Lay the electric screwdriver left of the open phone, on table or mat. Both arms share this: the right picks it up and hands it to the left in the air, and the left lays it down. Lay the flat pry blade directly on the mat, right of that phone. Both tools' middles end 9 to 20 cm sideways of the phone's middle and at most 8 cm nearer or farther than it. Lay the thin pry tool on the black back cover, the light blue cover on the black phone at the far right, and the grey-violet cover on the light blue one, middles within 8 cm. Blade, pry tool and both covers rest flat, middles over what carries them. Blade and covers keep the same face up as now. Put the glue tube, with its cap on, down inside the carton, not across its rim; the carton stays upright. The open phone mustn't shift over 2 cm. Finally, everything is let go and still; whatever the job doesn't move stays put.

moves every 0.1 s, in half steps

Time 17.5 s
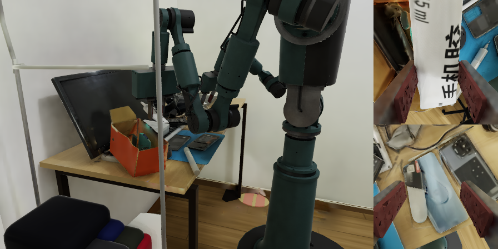C517 R520569552470591528568500574048e595544562 L475557445489598514575499566032e512549415

L472526413477458479490e474492473
L483538441464474465490e463478491
L492542473460490456490
L500544491457496448490
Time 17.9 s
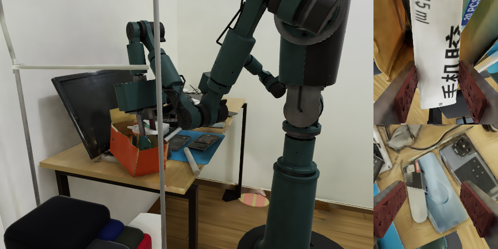C517 R520569552470591528568500574048e595544562 L472566433517597485563501578032e506546413

L502542499471500464490
L500542500485500481490
L502540499488500486490
L500534500491500489490
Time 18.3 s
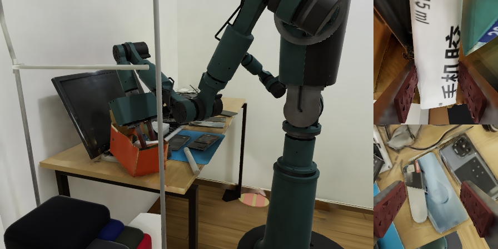C517 R520569552470591528568500574048e595544562 L473575433533591473563501578032e503543415

L500518500497500495490
hold
hold
hold
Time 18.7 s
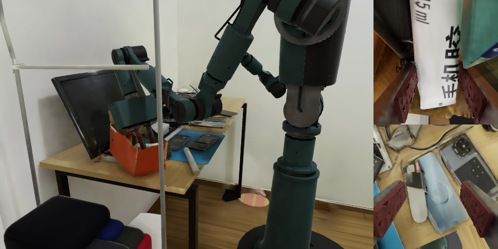C517 R520569552470591528568500574048e595544562 L472577433533590472563501578032e503543415

hold
L500504500
L500506500502500503490
L500506500503500505490
L500508500505500504490
L499508498505500504490
